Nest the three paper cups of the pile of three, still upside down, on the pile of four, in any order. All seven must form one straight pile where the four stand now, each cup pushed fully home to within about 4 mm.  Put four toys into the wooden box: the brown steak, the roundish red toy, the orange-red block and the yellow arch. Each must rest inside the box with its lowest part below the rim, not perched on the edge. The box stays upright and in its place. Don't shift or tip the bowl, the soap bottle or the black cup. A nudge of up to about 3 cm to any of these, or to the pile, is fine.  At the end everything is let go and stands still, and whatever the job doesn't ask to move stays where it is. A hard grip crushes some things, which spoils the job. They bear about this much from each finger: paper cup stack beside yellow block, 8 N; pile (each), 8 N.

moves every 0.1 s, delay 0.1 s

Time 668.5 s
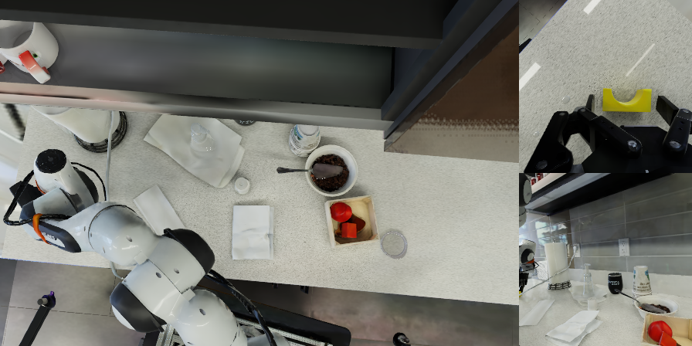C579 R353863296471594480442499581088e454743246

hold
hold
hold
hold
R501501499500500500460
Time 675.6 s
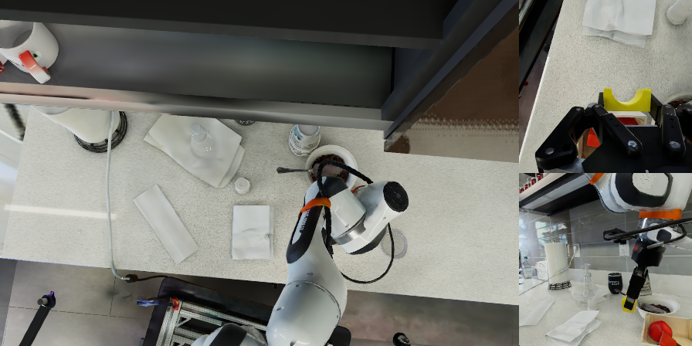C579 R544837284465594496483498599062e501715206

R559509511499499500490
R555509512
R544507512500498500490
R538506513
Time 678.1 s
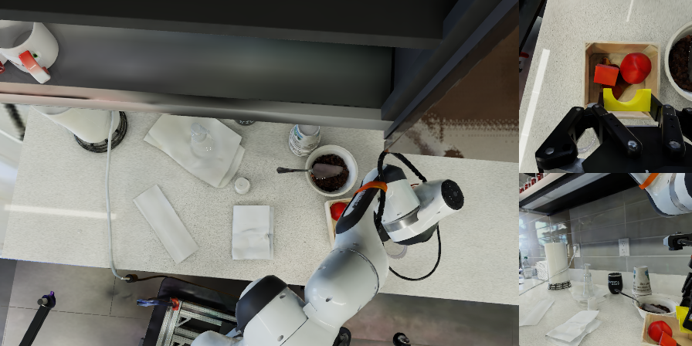C579 R574843286465594496485499599062e514722223

R498498499
R498498499
R498499499
R498499499
R498499499
R498499499
R498499499
R498498499
R498498499
R498499499
R498499499
R498500499
hold
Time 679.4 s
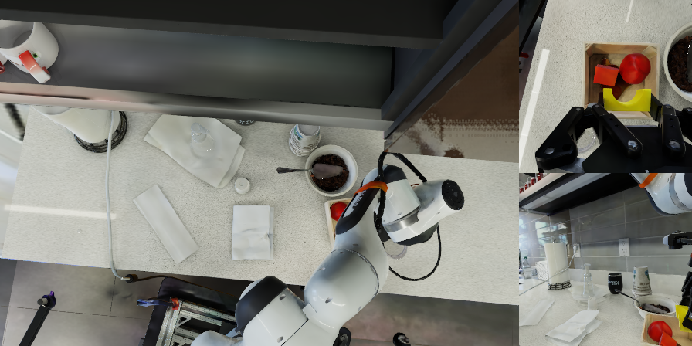C579 R574842286465594496485499599062e514722223

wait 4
R502503501
R503506501
R503507502
R504510502
R504513503
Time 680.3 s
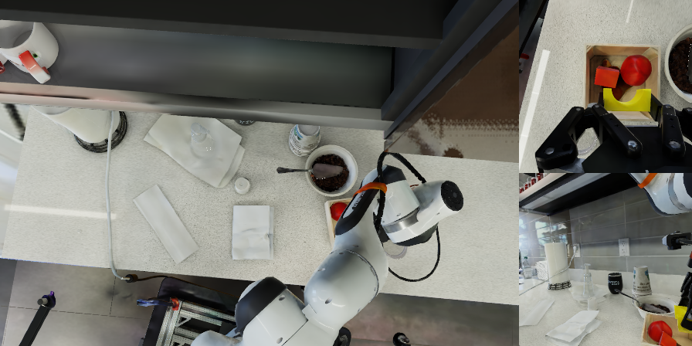C579 R573842285465594496486499599062e514722223

R505513503
R506515504
R506516504
R507515504
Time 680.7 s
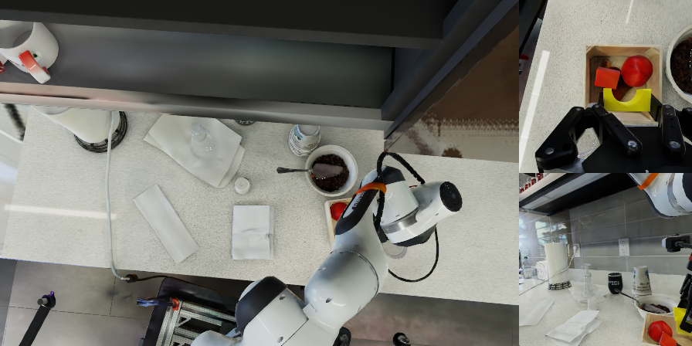C579 R573844285465593496486499599062e514722223

R507516504
R507517504
R506516504
R506516503
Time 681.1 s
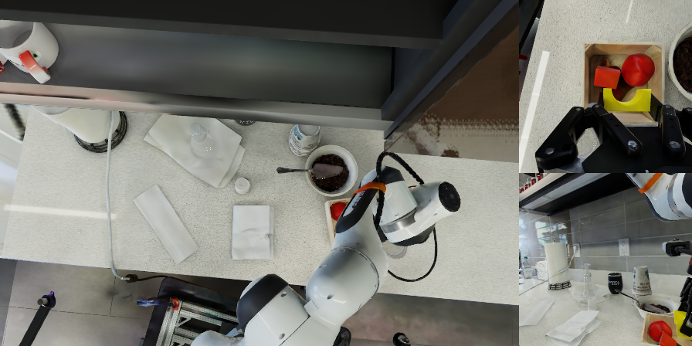C579 R573846285465593496487499599062e515723224

R506517503
R507515503
R507516503
R507516503
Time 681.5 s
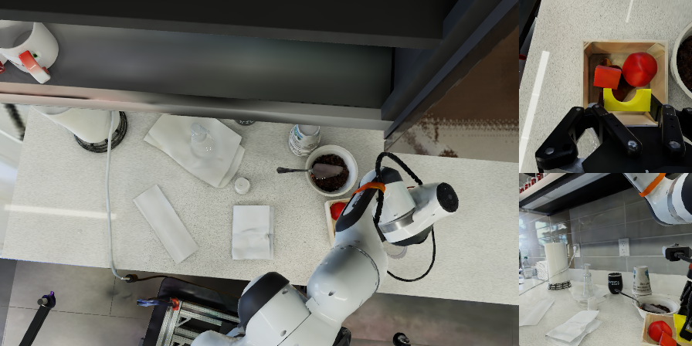C579 R573848285465593496487499599062e515724225

R506515504
R506516504
R506517504
R506516503
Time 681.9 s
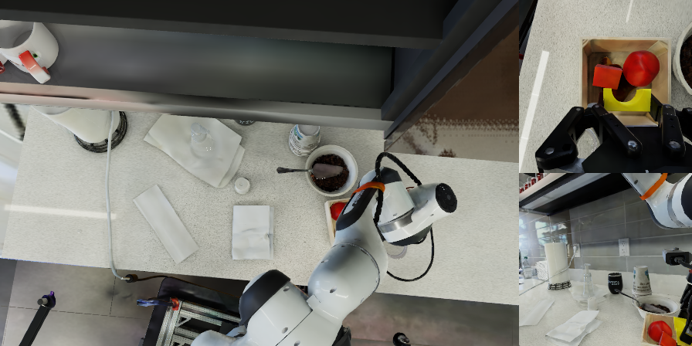C579 R573851285465593496487499599062e516724226

R507516503
R507517503
R507515503
R506513503
